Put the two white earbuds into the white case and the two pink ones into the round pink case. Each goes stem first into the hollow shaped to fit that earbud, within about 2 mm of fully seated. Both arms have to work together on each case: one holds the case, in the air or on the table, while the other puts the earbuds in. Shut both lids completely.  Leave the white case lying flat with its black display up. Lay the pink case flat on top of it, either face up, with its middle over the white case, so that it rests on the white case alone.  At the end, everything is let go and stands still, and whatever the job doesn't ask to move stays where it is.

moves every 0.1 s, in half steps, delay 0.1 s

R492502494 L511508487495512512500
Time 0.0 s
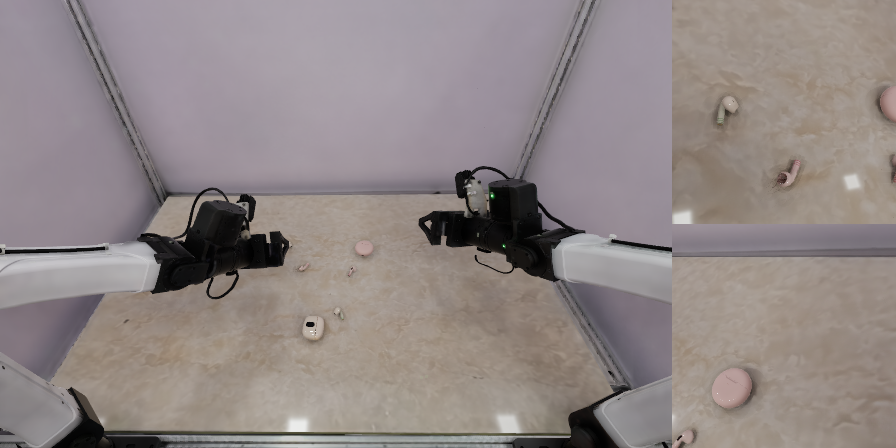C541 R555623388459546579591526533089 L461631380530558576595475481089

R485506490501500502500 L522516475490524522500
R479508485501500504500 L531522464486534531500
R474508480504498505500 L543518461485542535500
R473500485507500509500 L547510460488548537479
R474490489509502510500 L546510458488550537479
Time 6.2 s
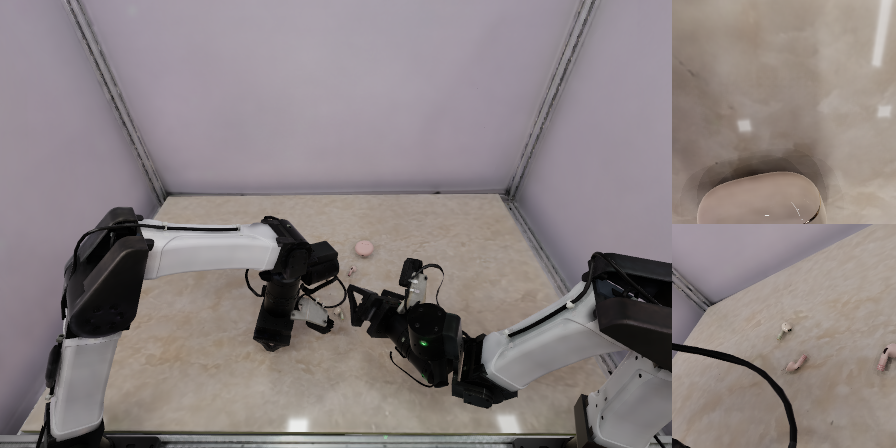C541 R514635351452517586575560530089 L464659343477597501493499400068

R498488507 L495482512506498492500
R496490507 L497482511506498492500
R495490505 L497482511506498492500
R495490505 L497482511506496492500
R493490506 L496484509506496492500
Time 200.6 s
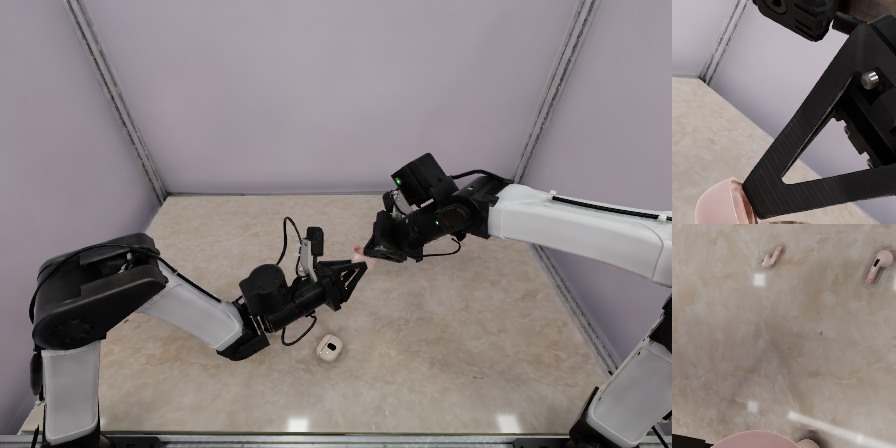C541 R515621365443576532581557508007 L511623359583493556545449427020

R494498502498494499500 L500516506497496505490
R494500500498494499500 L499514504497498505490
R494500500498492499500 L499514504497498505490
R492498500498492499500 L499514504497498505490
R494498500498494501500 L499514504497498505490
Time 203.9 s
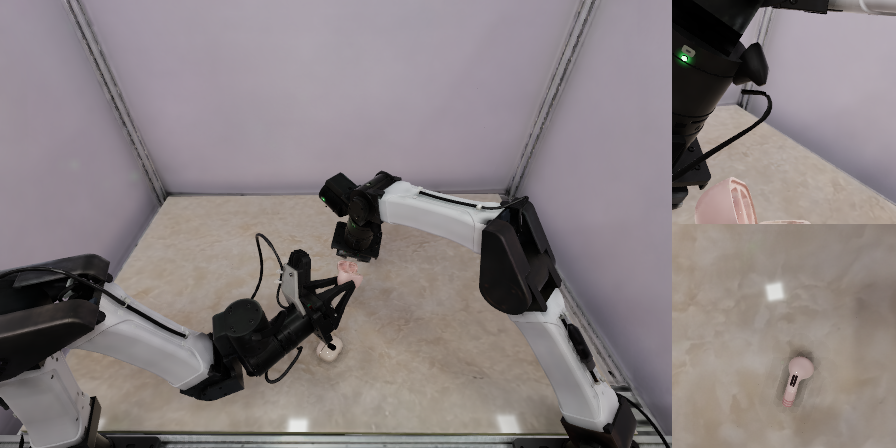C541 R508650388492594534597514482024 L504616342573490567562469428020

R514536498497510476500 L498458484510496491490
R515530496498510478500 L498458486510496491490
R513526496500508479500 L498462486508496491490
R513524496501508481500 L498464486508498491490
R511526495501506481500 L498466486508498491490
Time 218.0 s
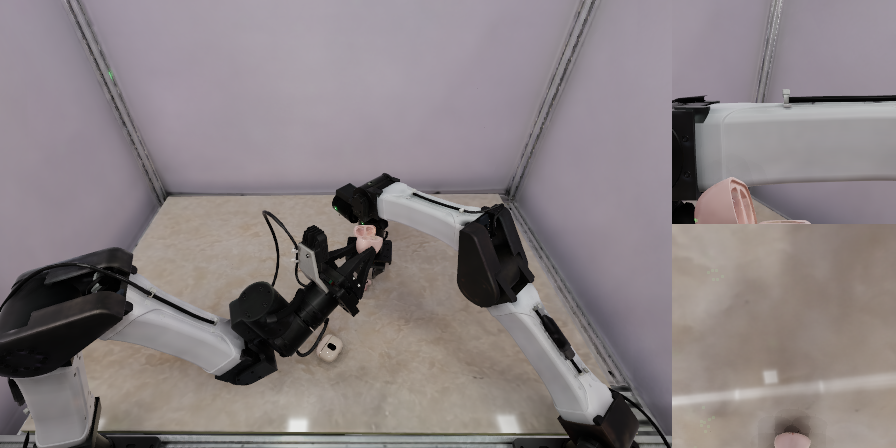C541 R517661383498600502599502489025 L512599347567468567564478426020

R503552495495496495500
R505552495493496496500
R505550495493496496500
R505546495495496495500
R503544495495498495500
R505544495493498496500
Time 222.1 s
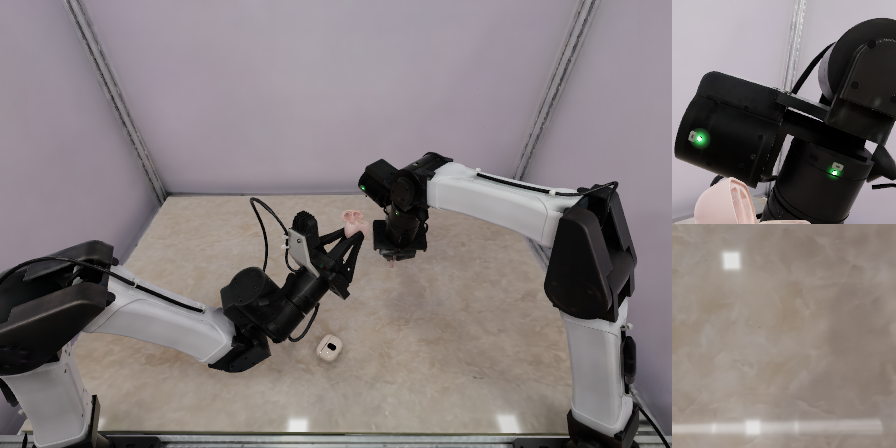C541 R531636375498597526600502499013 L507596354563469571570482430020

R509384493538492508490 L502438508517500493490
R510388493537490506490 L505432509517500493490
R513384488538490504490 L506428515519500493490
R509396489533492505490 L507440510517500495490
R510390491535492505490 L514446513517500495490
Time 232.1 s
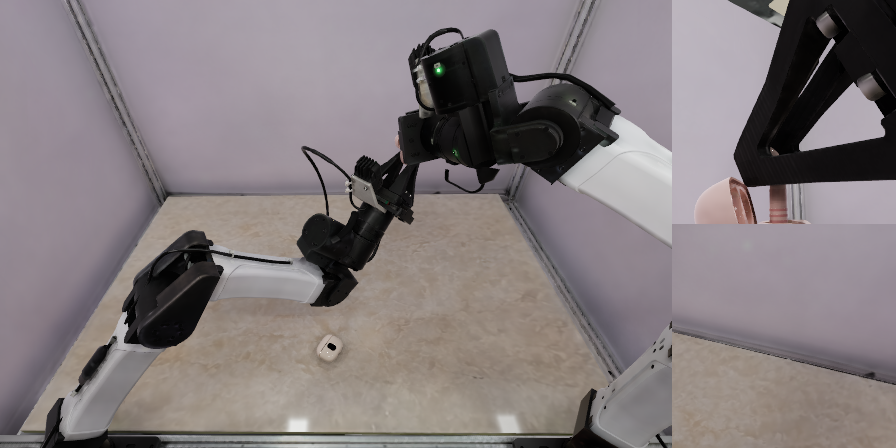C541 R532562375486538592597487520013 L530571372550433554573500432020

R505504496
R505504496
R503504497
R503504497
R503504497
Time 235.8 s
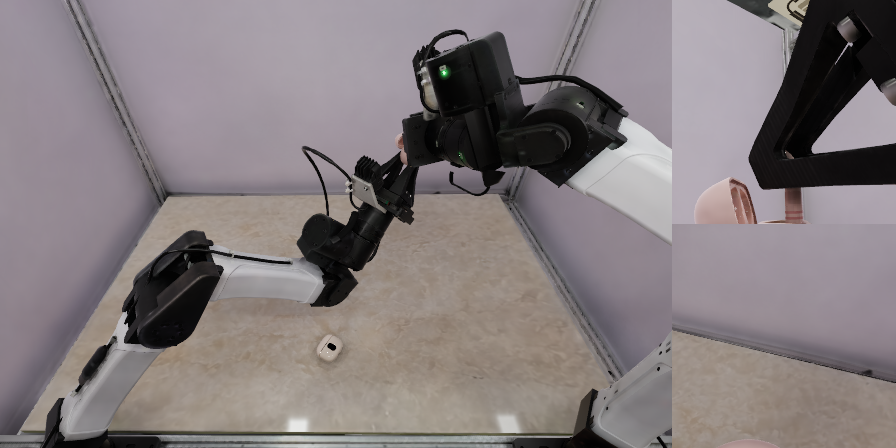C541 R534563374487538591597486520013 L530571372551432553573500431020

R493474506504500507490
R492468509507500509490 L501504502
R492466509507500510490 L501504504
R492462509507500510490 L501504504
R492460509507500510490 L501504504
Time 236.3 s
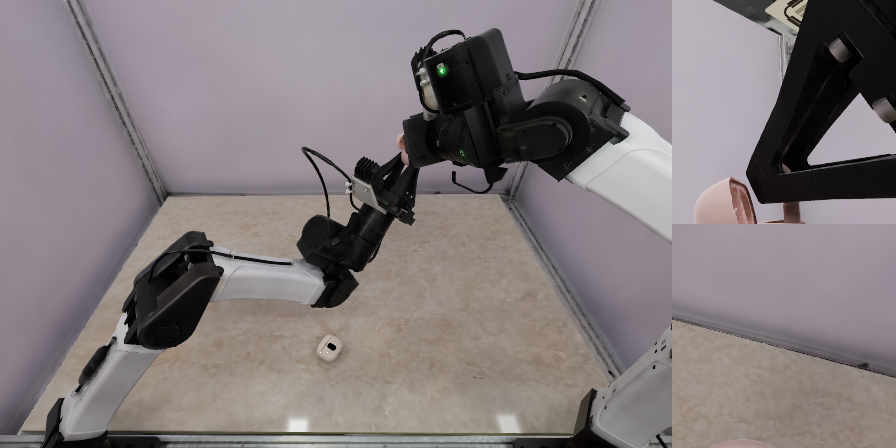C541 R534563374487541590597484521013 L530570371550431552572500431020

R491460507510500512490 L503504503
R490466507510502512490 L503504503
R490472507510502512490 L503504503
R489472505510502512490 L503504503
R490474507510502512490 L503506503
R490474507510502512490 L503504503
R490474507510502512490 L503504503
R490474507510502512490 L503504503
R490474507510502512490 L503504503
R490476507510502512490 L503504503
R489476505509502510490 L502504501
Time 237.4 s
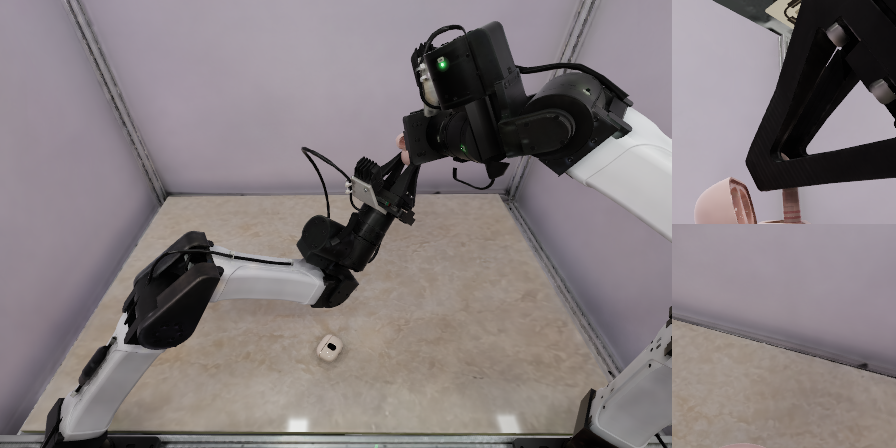C541 R534561374487541590597485520013 L530571371550432554573499432020

R489480505507500510490
R490484503504500507490 L503500497
R492490502 L503500495
R494494502 L503498495
L501498496
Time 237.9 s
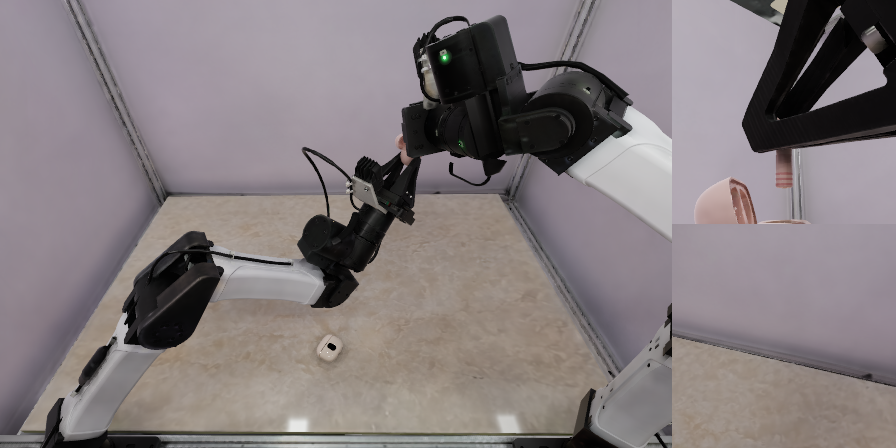C541 R533558374486537592597488519013 L530571372550433555573499432020

hold
L501498496
L501498496
L501498496
R501504498 L501498496
R501504498 L499496498
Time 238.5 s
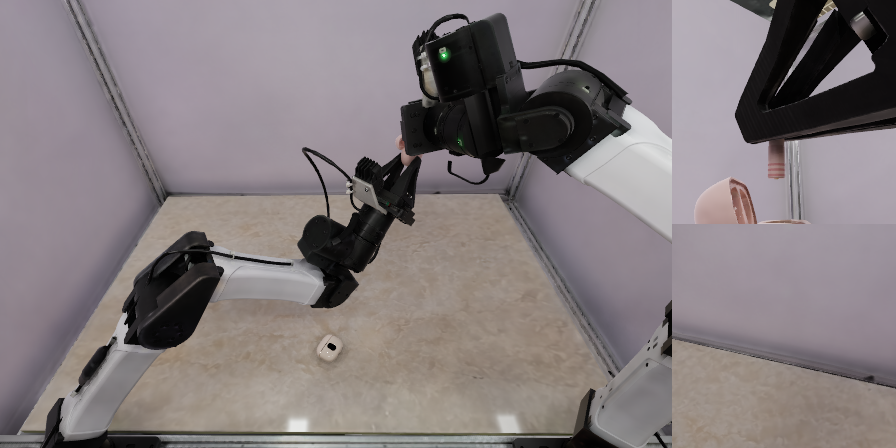C541 R532558375486537592597489519013 L530571371551433554573500432020

R499506498 L499496498
R499504498
R501506498
R502504499
R502506499
R502504499
R502504499
hold
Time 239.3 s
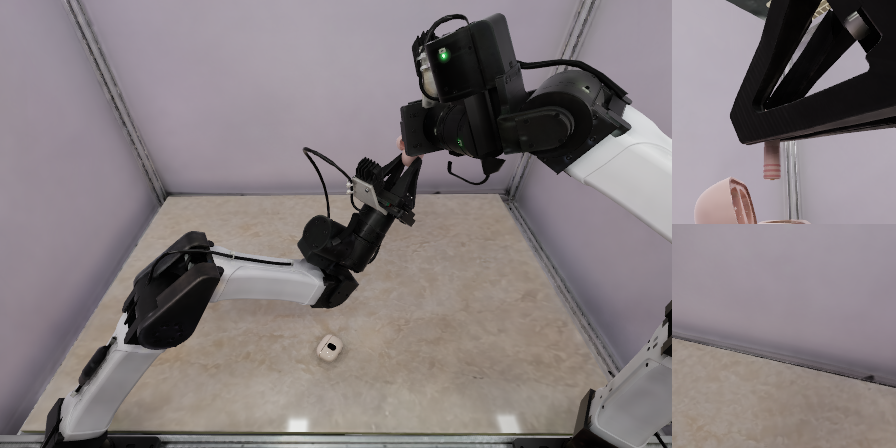C541 R532558374486537592597488519013 L531571371551433554573500431020

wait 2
R502506499
R502508499499498496490
R502512499498498494490
R503510497498498492490
R505510496498498492490
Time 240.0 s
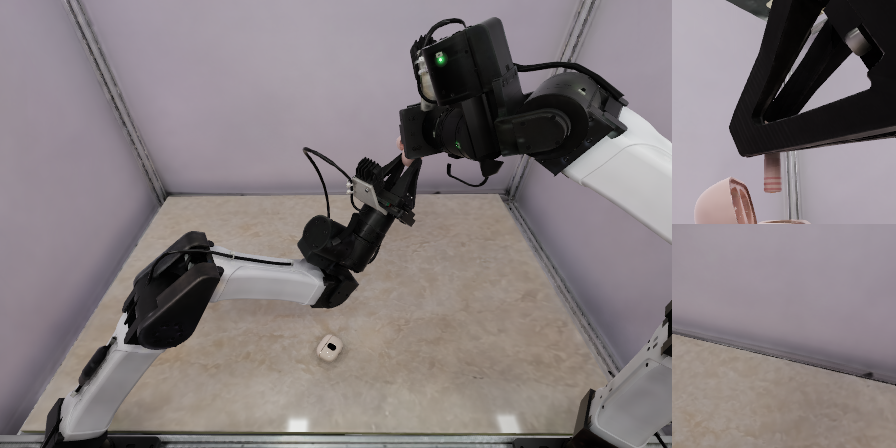C541 R532560374487538592597487520013 L531571371551433554573500431020

R505512496497496490490
R505510496500496492490
R505506496500496492490
R505502496500498494490
R505490496
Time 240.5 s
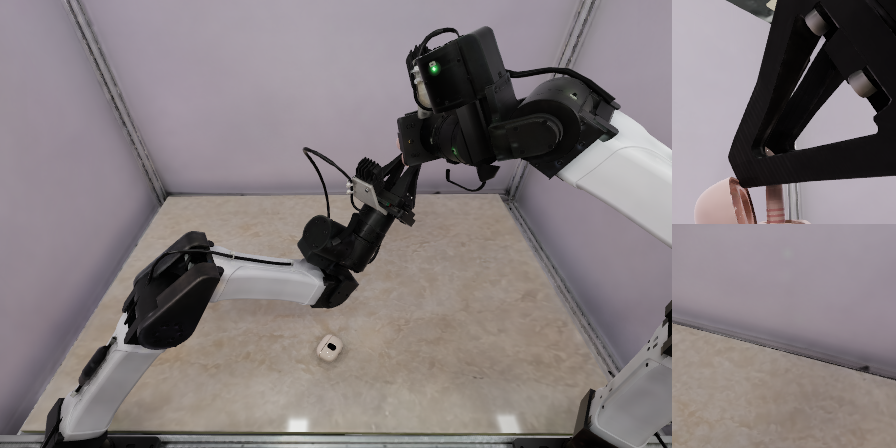C541 R532562374488540591597484520013 L531571371551433554573500431020

R505490496
R505490496
R505490496
R505490496
R505490496
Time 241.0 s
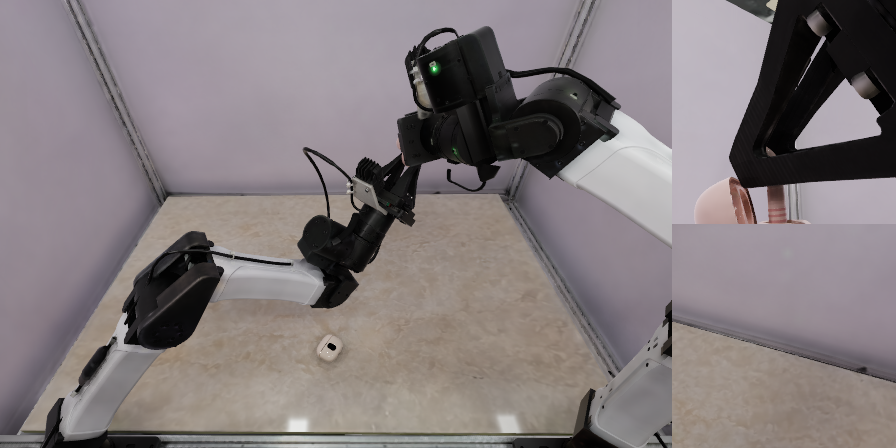C541 R532562374488540591596482521013 L531571371551433554573500431020

R503492497
R502492499
R500496500
hold
hold
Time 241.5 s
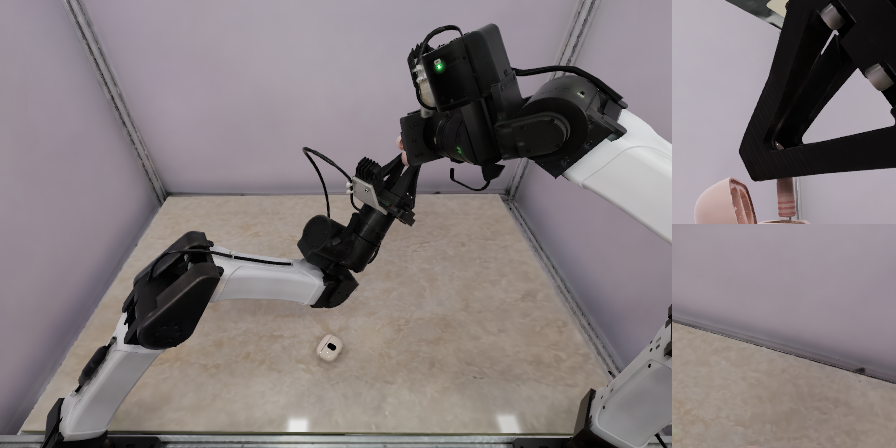C541 R533562374487540591596482521013 L531571371551433554573500431020

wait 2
R498500501
hold
R497502503
R496506501
R496510501
R496512501
R496518501
R497518503
R495516504
R495512504
R495512504
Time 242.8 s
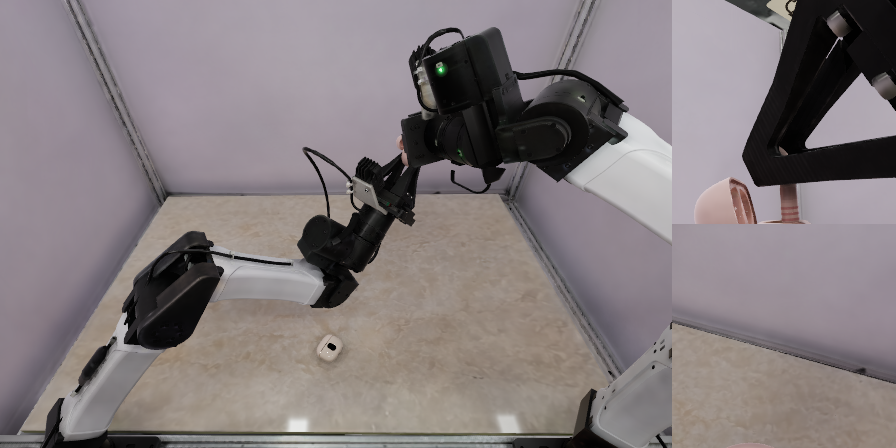C541 R533562374487539591596483521013 L531571371551433554573500431020

R495512504
R495514504
R496512501
R496510501
R498504501
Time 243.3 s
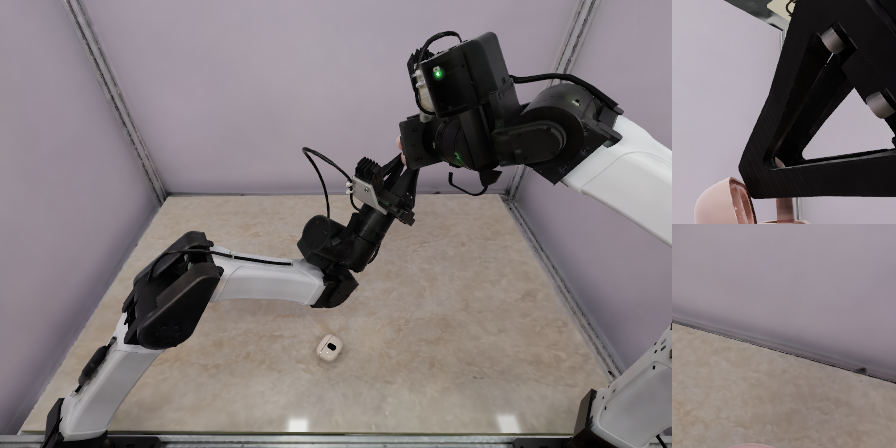C541 R533563374488539591596483521013 L530571371551432554573500431020

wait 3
R499502496
R498502492
R499502488
R498500486
R498498484
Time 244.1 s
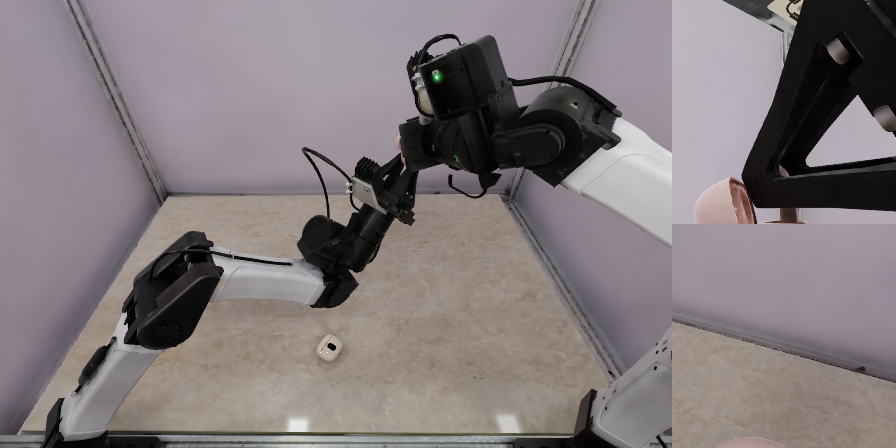C541 R533564373488539591596482521013 L530571371550432553573500431020

R498500484
R498504486 L502506501
R499506488 L503506503
R497510490 L503506503
R497512490 L502506506
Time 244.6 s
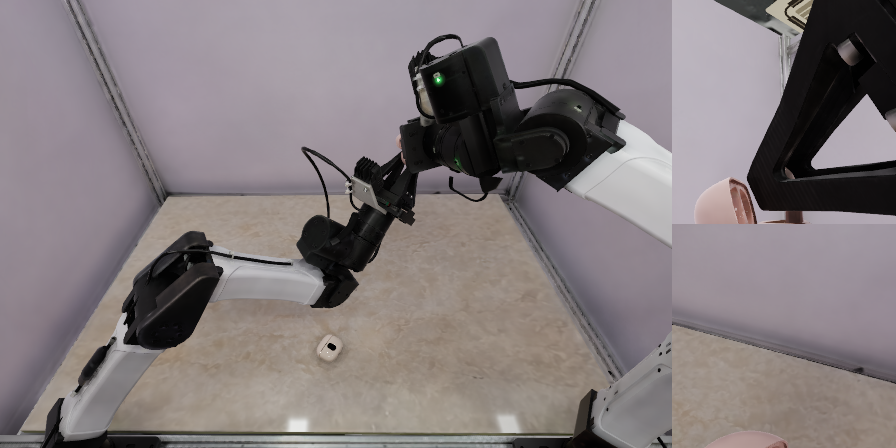C541 R533563372488538592597483519013 L530570370550432553572500431020

R495514491 L502506506
R495516491 L502506506
R496518493496496499490 L501506504
R499522496495496497490 L501506504
R499524498493496498490 L501506504
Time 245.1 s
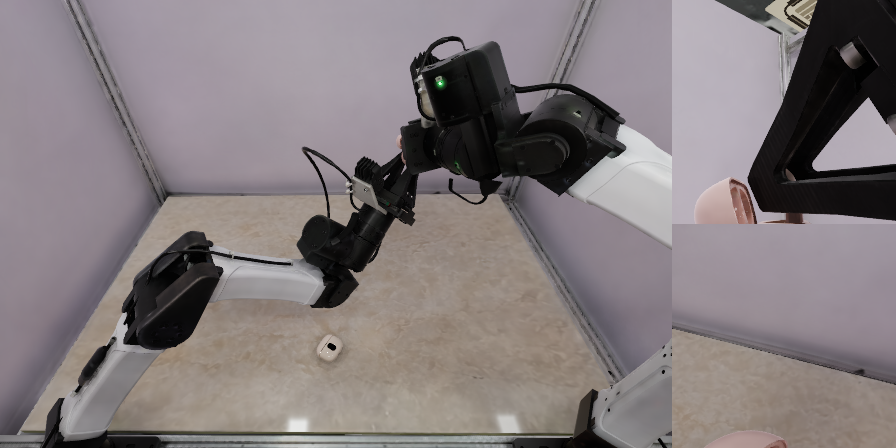C541 R533564372488537592597484519013 L530570370551432553572500431020

R501526502493496496490 L501504504
R499526504493496496490 L501504504
R499524504493496496490 L501504502
R499516504495496497490
R499514502495496497490
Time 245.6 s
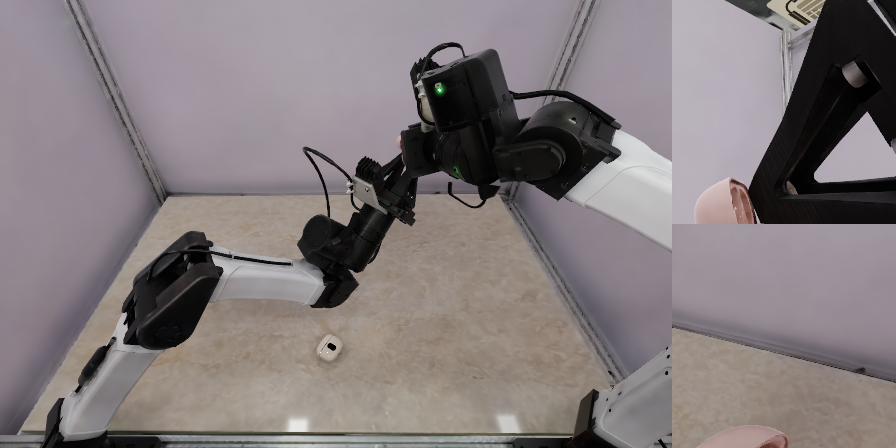C541 R534565373489537592597484519013 L531571371551433554573500431020

R499512502495496497490
R500512500495496497490
R500512500495496497490
R500512500495496495490
R500512500495496495490
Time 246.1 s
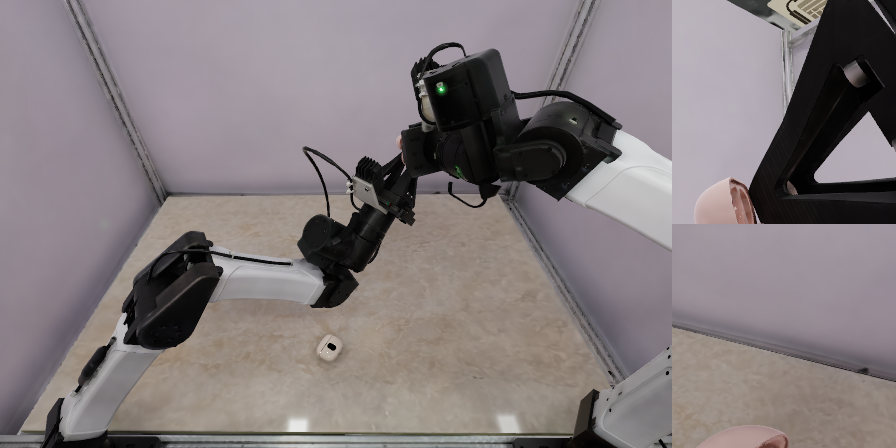C541 R534565373487537592597485520013 L531571371551433554573500431020

R500512500496498495490
R500510500496498495490
R502510499496500495490
R502510499496500495490
R501510498
R502510499
R502508499
R501508498
R501508498
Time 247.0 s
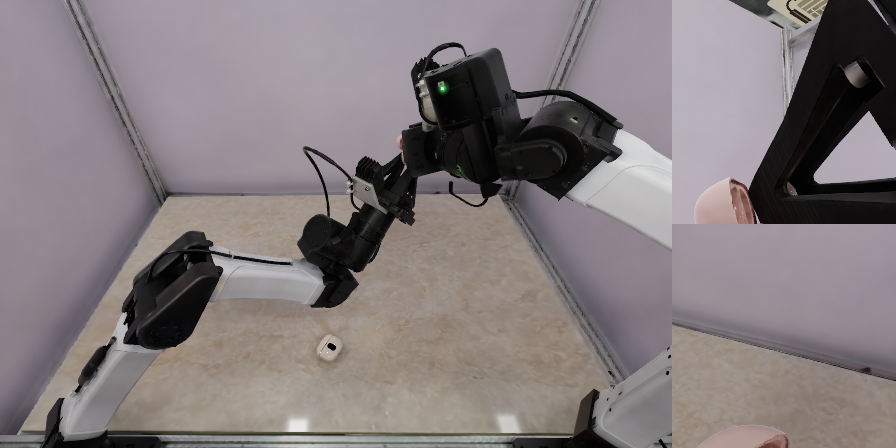C541 R534566373487538592597485520013 L531571371551433554573500431020

R500508500
R500508500
R498506501
R498506501
R498504501
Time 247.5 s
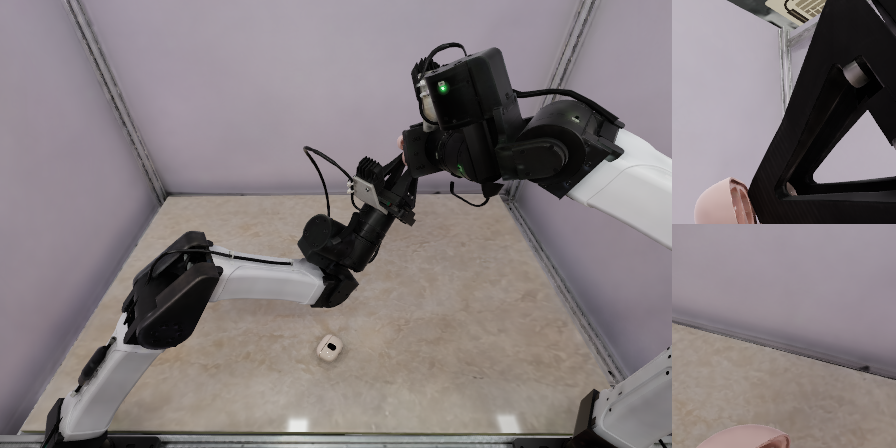C541 R534566373487539591597484520013 L531571371552433554572501431020

R496506501 L496498501
R496506501
R496504501
R496504501
R497506503
R497506505
R498506507
R500506508
R500504506 L498496499
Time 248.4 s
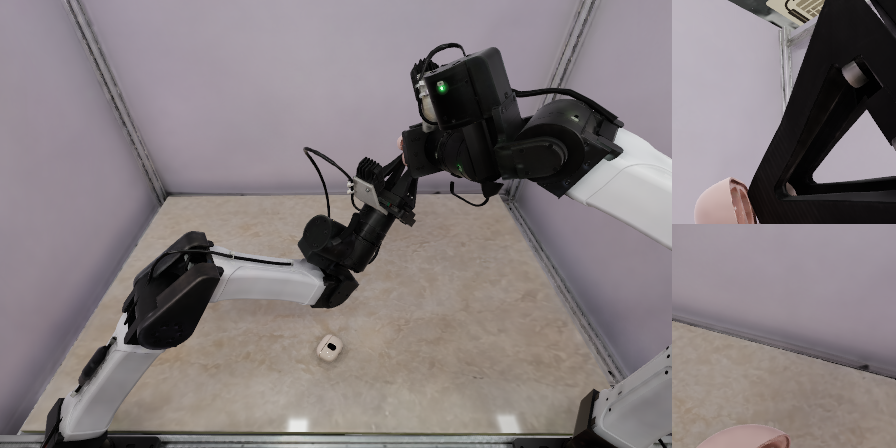C541 R534566373487539591597484521013 L531571371551433554573500431020

R502504506 L498496499
R501502504 L498494499
R502502506 L497496497
R499502504 L497494497
R499502502 L499496498
L499496496
L499494496
R499502502500500500514 L499496496
R499502502500500500508 L498494499
R499502502500500500507 L499496498
R496504501 L501496496
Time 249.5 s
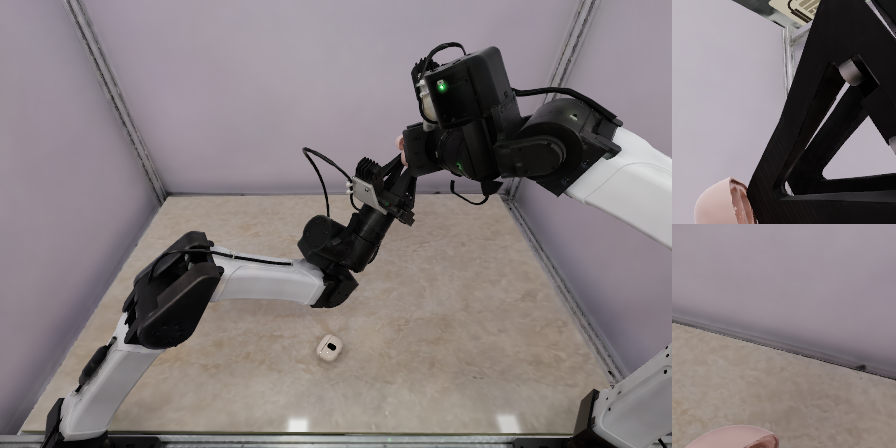C541 R534566374488539591597484520022 L530571372551433554573500432020

R498504501 L501496496
R498504501 L501496496
R498504501 L501496496
R500492500 L501496496
R500482500 L501496496
R501470498 L501496498
R503460495
R510462483504500505522 L491504505499500504490
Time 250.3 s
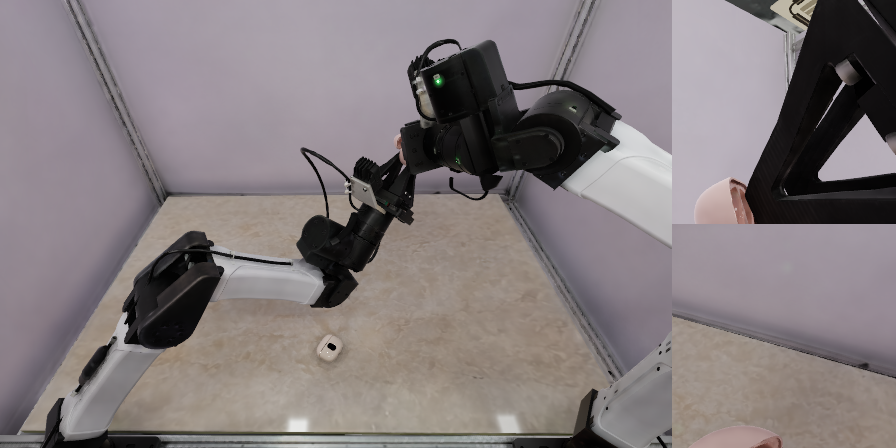C541 R533565374487541590596483522021 L530571371549432554573499432020

R513462471505498509522 L480510512496498507490
R512492468506496515514 L456522521493496512490
R507514467506492521500 L436524531488494518490
R508528469510492526500 L414520541486490516490
R502504479512494528500 L423496536490492507490
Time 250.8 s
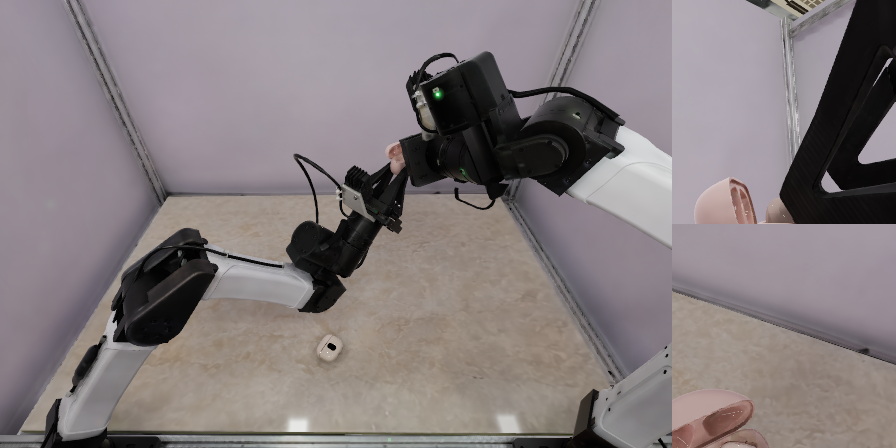C541 R536574369486548586594479527042 L523576373553436556574503433020

R486494494516496535500 L427492527490494507490
R473482501521494544500 L443520520484496517490
R469496501521494546500 L448554523477498529490
R473478501521496546500 L467556522477498527490
R462468511523496545500 L472544518477498527490
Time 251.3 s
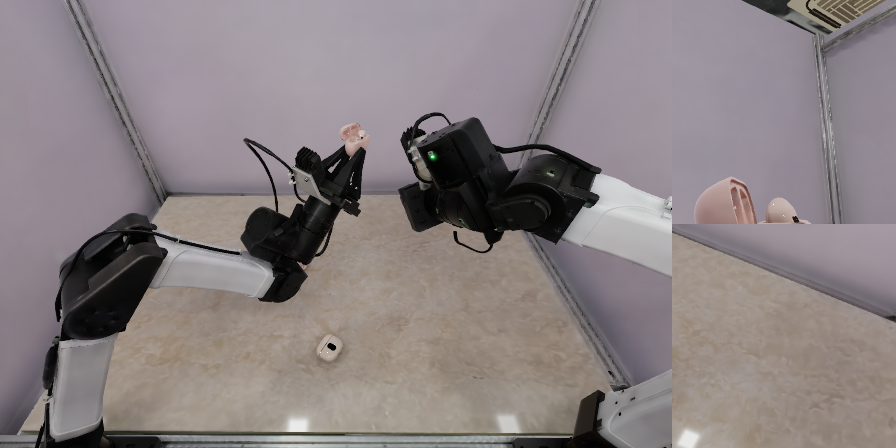C541 R534592367482554582592480533042 L505568375549435557577502436020

R451464518523496545500 L481540514475500528490
R446480522521496544500 L484548509472502533490
R453474518520498540500 L493550512473502530490
R444480524519498536500 L497548511475502530490
R435486529516498535500 L505552509474502532490
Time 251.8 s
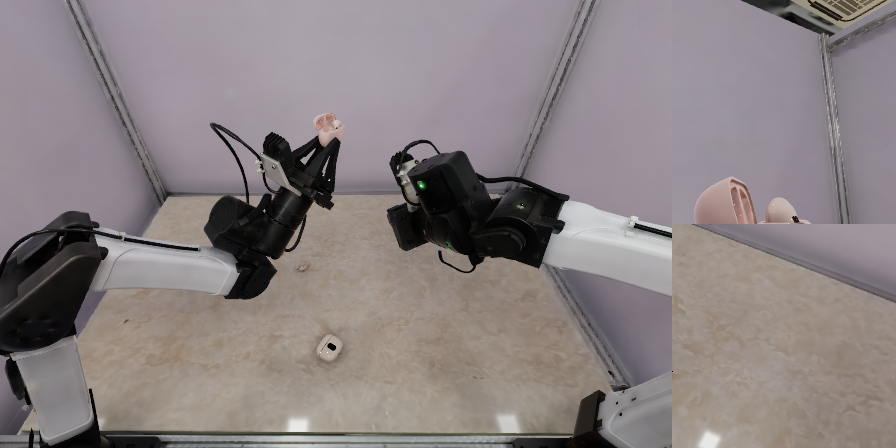C541 R529601368475552581592486537042 L496561372551437558577503436020

R428498531516498533500 L506558507472502535490
R437488526515498531500 L509558508474502532490
R437488526516498533500 L509552508475502530490
R433484529518498532500 L513556509475502530490
R426492533518498532500 L515560508474502532490
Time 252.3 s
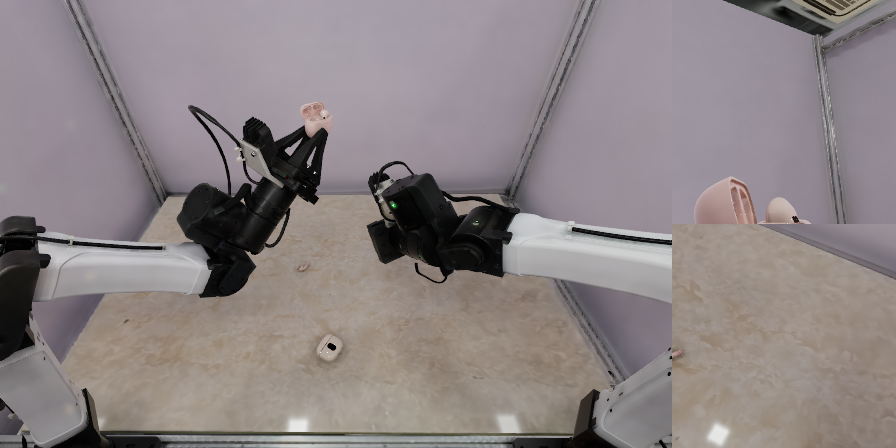C541 R521612371472555579590487541042 L493556368554440558576506435020

R435486529517498531500 L516562512476502532490
R435488529517498531500 L515560510477502529490
R434484531518498532500 L517560510477502529490
R425490536518496532500 L517562510477502529490
R433484529517498531500 L518566513477502527490
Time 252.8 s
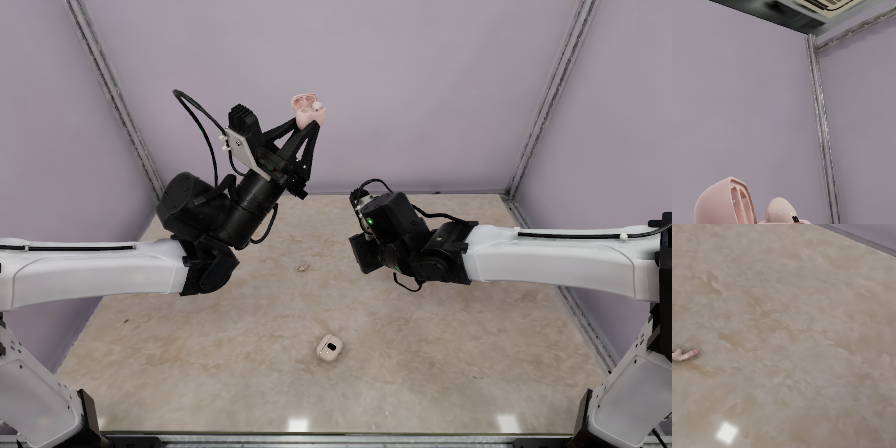C541 R513624375470556577589488544042 L490552365558442558574508434020

R433482529517498531500 L518564513479500527490
R430478530519496532500 L519566517479500527490
R422484535519496532500 L519566517479500527490
R430474532519496532500 L520566519478500525490
R426472533519496532500 L516564520480500524490
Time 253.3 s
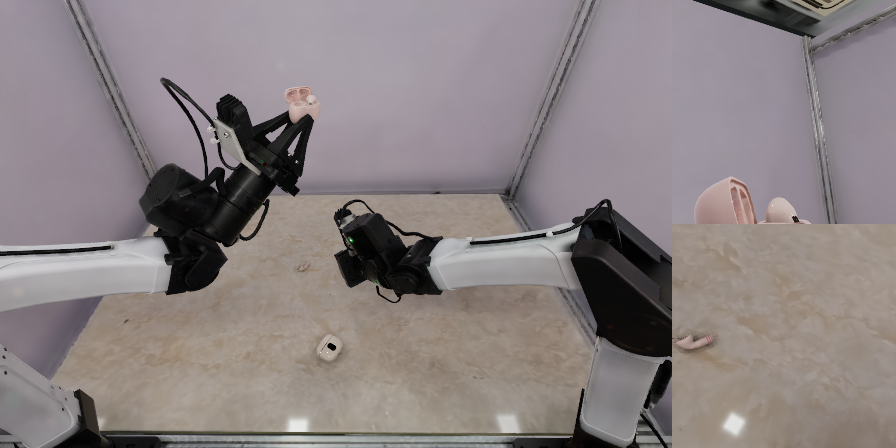C541 R506639378468560574587489547042 L488549362559443557573509433020

R421462537522496535500 L515564523481500522490
R413468544523496537500 L515564525481498522490
R422460539522496535500 L516566527481498522490
R421462537522496533500 L515566529481498522490
R417458538524494535500 L513564530481498522490
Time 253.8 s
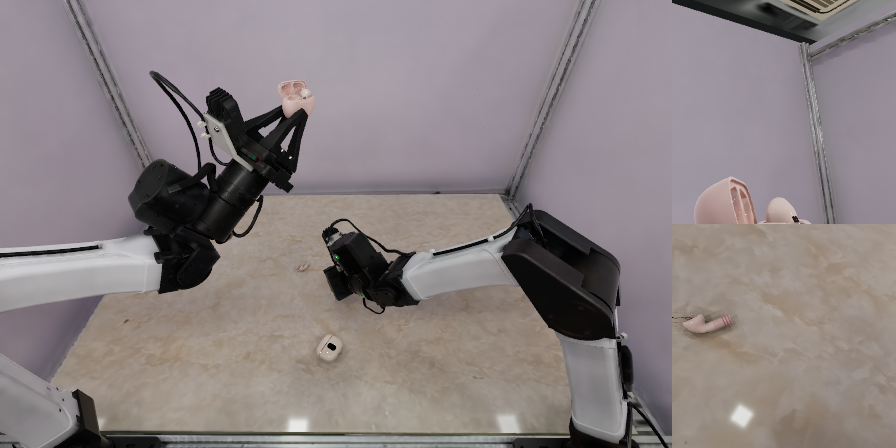C541 R499655380465562570586491551042 L487546361559442556573510432020

R410462542525494537500 L511564532481496520490
R419460538524494535500 L515564531481498520490
R426456533524496533500 L517566531481498520490
R429442535524496533500 L518568532481498520490
R427432537524496535500 L516566533480498518490
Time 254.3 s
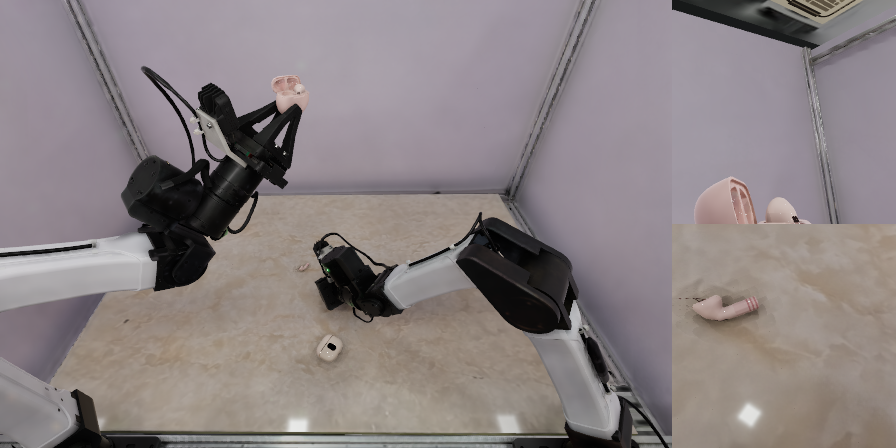C541 R493665382462562569584492554042 L485545362559441555573510433020

R431432534524498535500 L515566531480498518490
R438432530524498533500 L515564531482498518490
R447438527521498529500 L516564529482498518490
R451442524520498526500 L516564529482498518490
R454446521517498524500 L518564528482498516490
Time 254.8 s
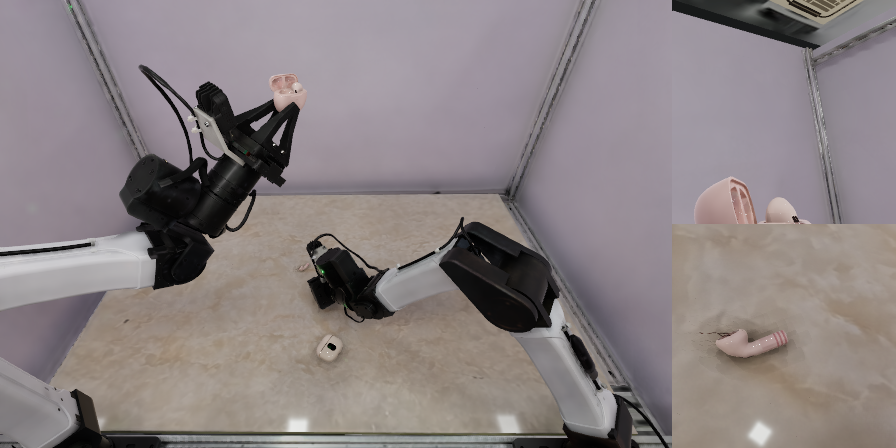C541 R488667385457557570583496555042 L484545362559441555573511433020

R458452520517500522500 L516564529482498516490
R459456518516500520500 L516562529482496516490
R465458516514500519500 L516562529482496516490
R468458513513500517500 L516562529482498516490
R472458510513500515500 L516562529482498516490
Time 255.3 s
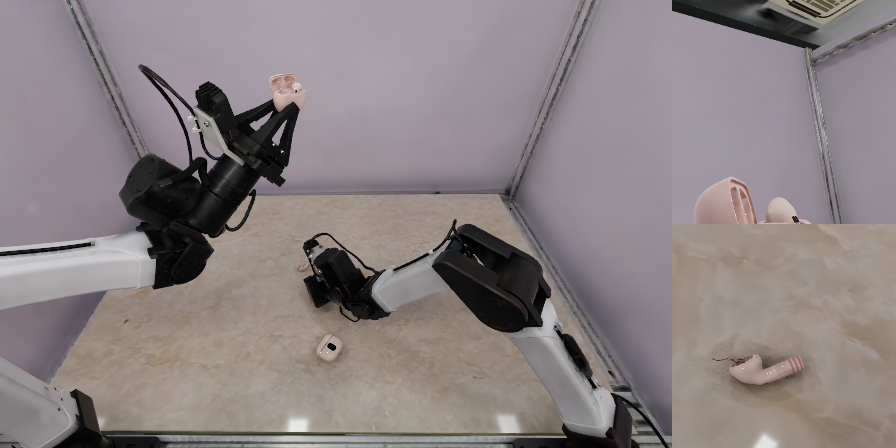C541 R485667387455554571583497556042 L484545363559441555573511433020

R474458510513500515500 L516560527482498516490
R474458510513500515500 L517550522483498513490
R476458509513500515500 L513536517486498510490
R476458509510500514500 L508524512491498507490
R479460508510500514500 L505514509495498504490
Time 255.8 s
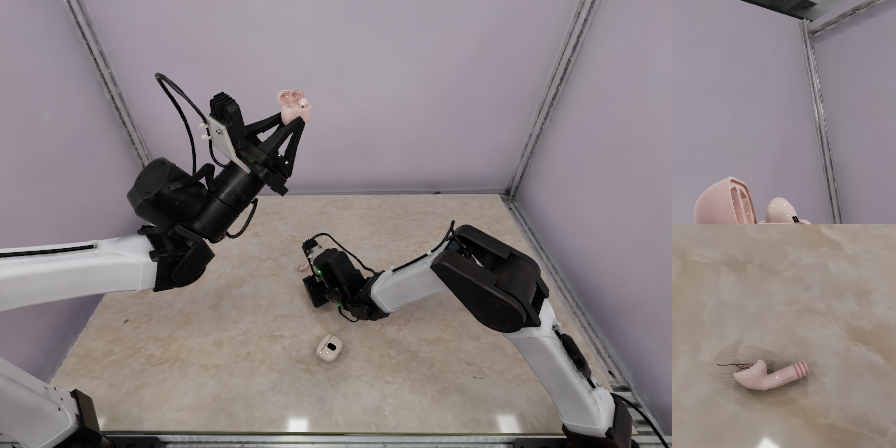C541 R484667387454553571583497556042 L486552365563449559573511432020

R482460509510502512500 L504508505
R489462512510502512500
R493468512507502509500
R499476511506502507500
R502482508
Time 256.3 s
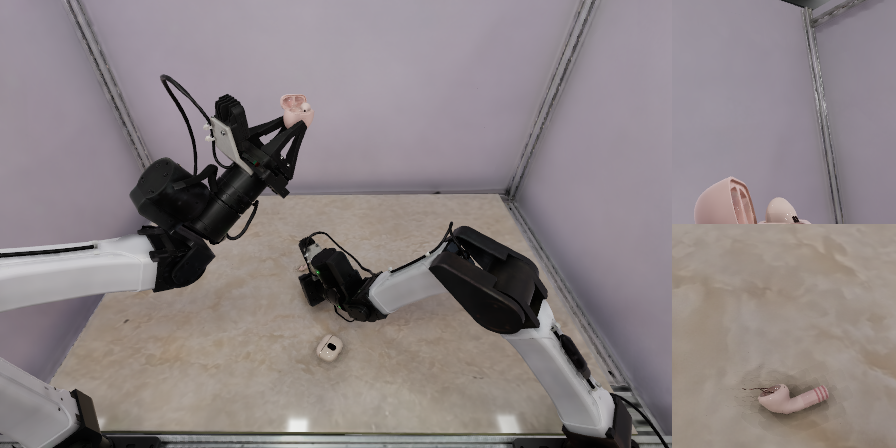C541 R482664387451549572582499557042 L486553366563450560573511433020

R504486507
R505490505
R505494505
R505494505
R505494503 L499496498
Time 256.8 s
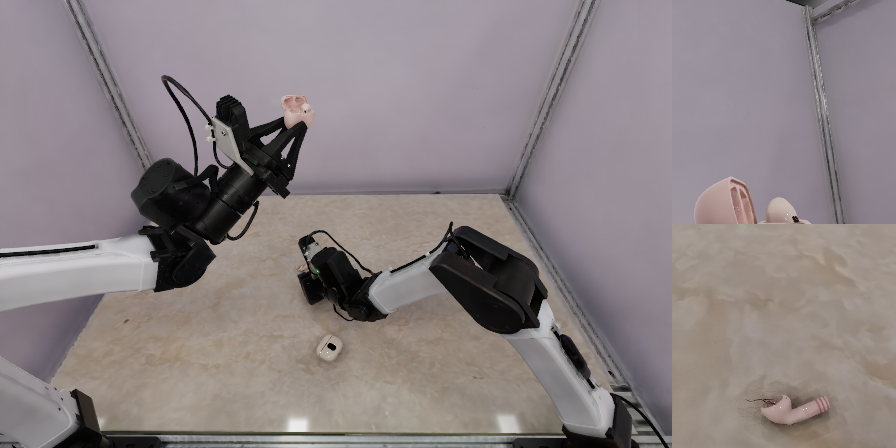C541 R481663387451548573582499557042 L486553366563451560573511433020

R505494503 L498494499
R502494501 L497492497
R502494501 L497494497
R502494499 L499494496
R502494499 L498494499
R500496500 L498496499
R500496500 L498496499
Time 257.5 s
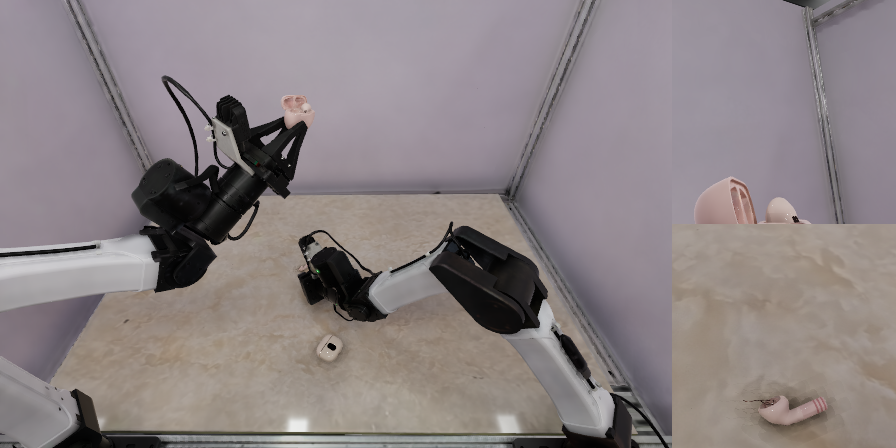C541 R481663388451547573583499556042 L486553366562450560573511433020

hold
hold
hold
hold
hold
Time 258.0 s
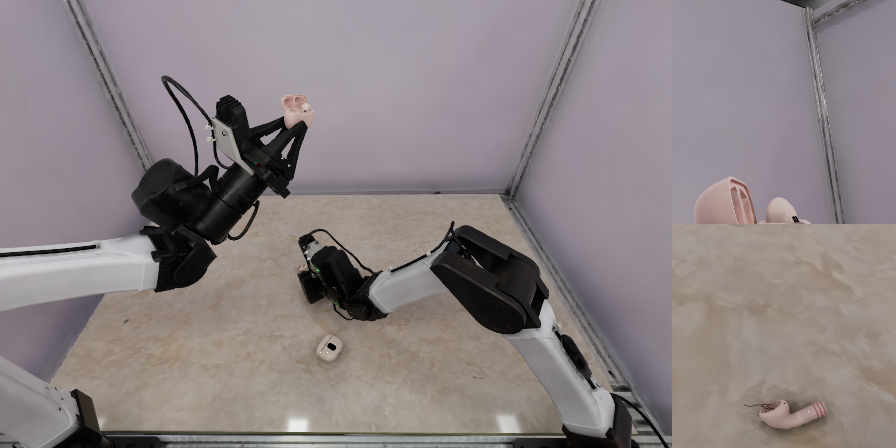C541 R481662388451547573583499556042 L486553366562450560573511433020

hold
R496504509498498499500
R491504519498496499500
R485504529498492499500
R481506535498490501500
R479524529498488499500
R479548521495486495500
R480572510491488492500
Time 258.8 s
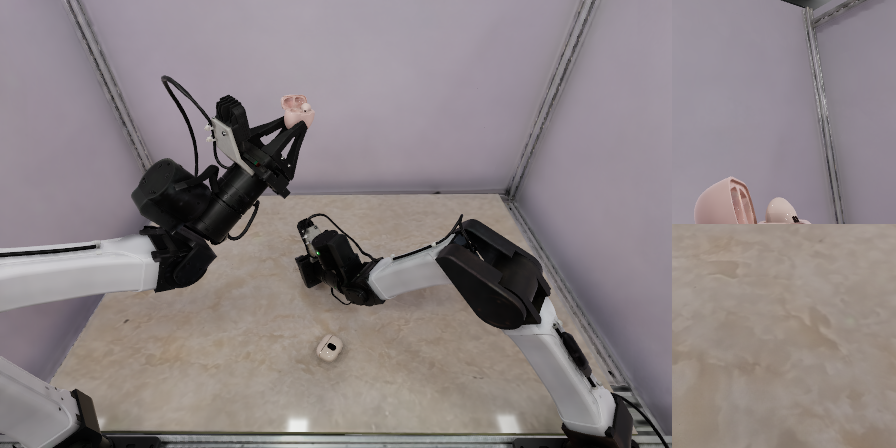C541 R480655395449543574582500557042 L486553366562450560573511433020

R483584505489490491500
R485580498489492491500
R487572499491492492500
R489566499492494494500
R490564501493494496500
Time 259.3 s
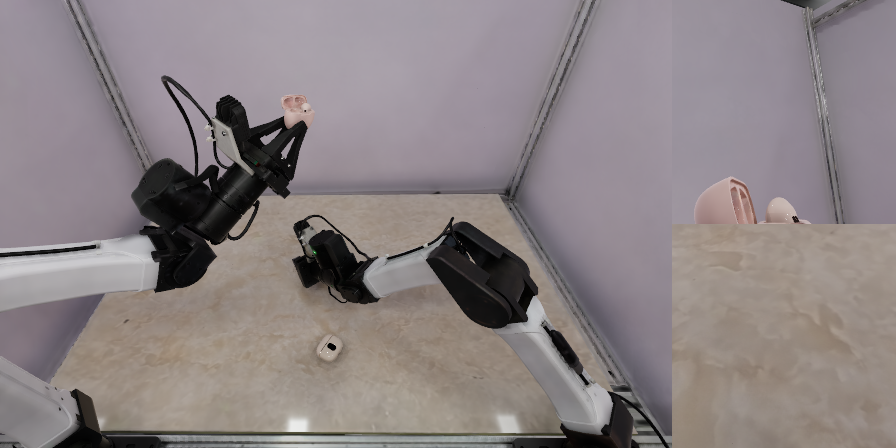C541 R477659397447544573581499559042 L486553366562450560573511433020

R493568498493494496500
R493568496493494496500
R495562495493494496500
R493556496495494497500
R493548496495494497500
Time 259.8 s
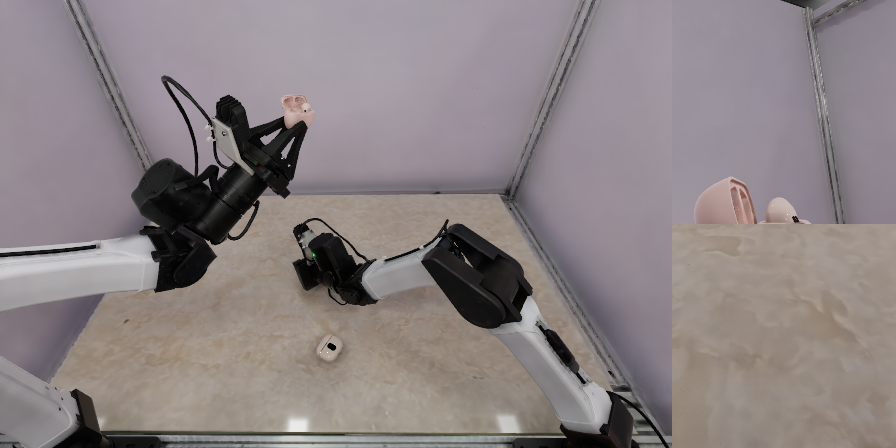C541 R477662397448546572581499559042 L486553366562450560573511433020

R493546496495496497500
R493546498496496499500
R493546498496496499500
R495544495496496499500
R497528497
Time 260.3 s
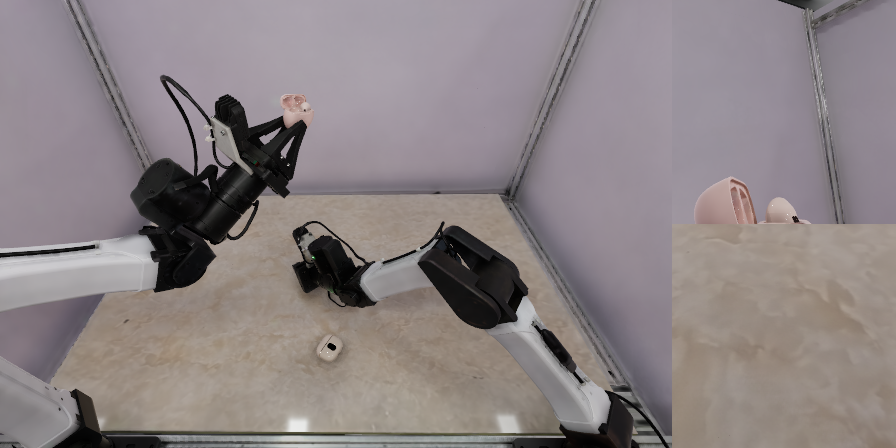C541 R477666397447547571580499560042 L486553366562450560573511433020

R498508499
R501508498
R501508498
R501508498
R501508498
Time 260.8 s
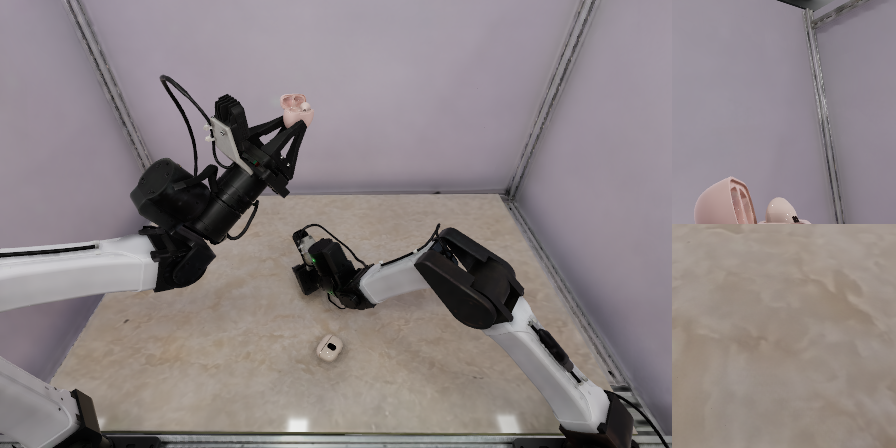C541 R476667397446546571580499561042 L486553366562450560573511433020

R501508498
R503508497
R503508497
R503508497
R503508497
R503508497
R503508497
R503508497
R504508499
R504508499
R501508498
R501506498
R501506498498500499480
R504506499498500499480
R504508499499500496487
R501506498499500496492
R501506498499500496492
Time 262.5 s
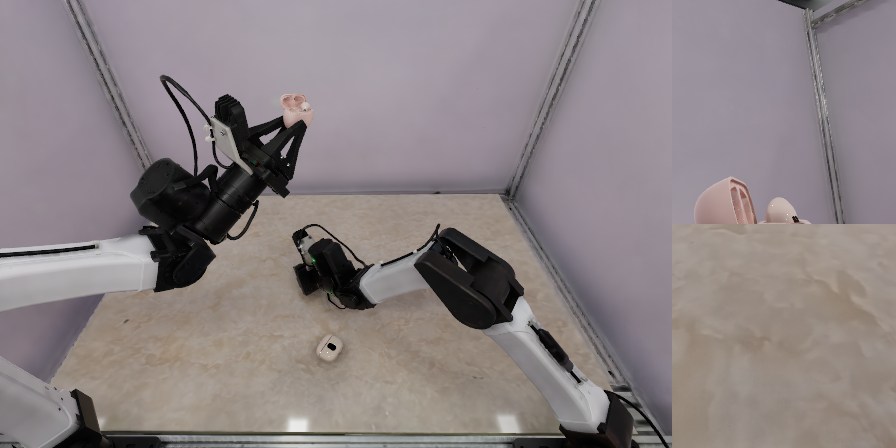C541 R476667397446546570579500561031 L486553366562450560573511433020

R504506499498500499492
R504506499
R504506499
R501506498
R501506498
R501506498
R501506498
R502506499
R502506499
R507486496
R510466493
R515454485495502497490
R520440482491506498490
R524440474480512502490
R523438473473520508490
R524436468466526512490
R523436464463532515490
